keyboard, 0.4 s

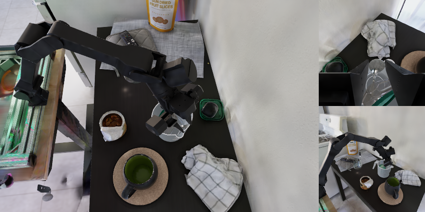R 78 575 227, 49 75 -44, -71 5 -70, 27. Camera 714, 0 89 45, 100 0 0

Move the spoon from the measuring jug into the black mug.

> d9 r56 s13 k4 q2 l4 x27
